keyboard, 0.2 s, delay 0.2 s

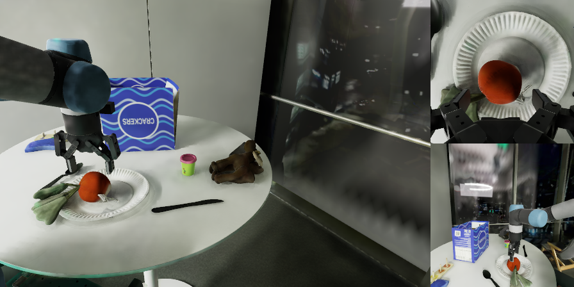R -293 350 547, 0 100 -1, 100 0 -4, 85. Camera 438, 2 43 90, 100 -5 0

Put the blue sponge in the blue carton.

-
